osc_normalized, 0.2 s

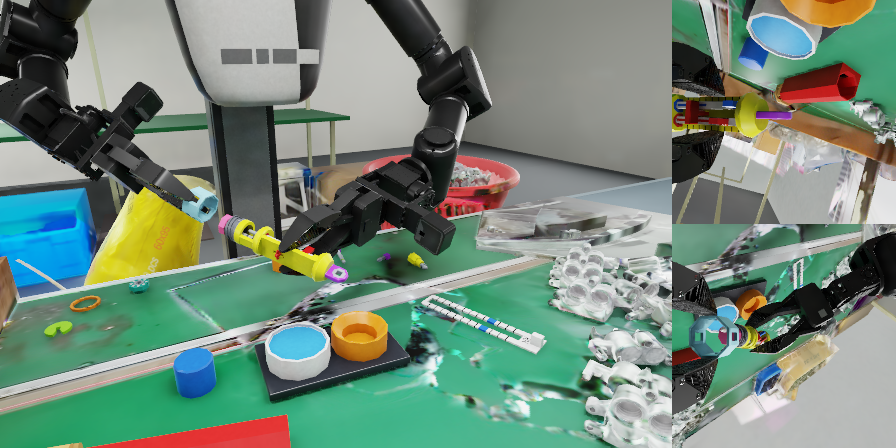R 238 -170 195, 74 59 -33, 62 -40 67, 42. L 370 -78 144, 35 -92 -18, 33 -6 94, 33. Camera 835 -222 366, -85 39 -34, 42 91 -2

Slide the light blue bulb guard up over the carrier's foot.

[0.016, 0.014, -0.004, 0.010, -0.009, 0.003, 0.44, -0.004, -0.002, -0.004, -0.008, 0.013, -0.001, 0.64]
